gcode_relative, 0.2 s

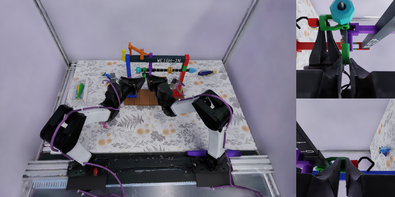R 443 2 199, 98 17 -1, -1 2 -100, 10. L 376 40 238, 85 -53 0, 0 0 100, 12. Camera -199 42 899, 57 -4 -82, -3 -100 2

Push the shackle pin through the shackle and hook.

T1 G91 G1 X0.0 Y0.0 Z0.0 A0.0 B0.0 C0.0 S0.0
T2 G91 G1 X0.7 Y0.7 Z-0.9 A0.3 B0.0 C-0.1 S0.0
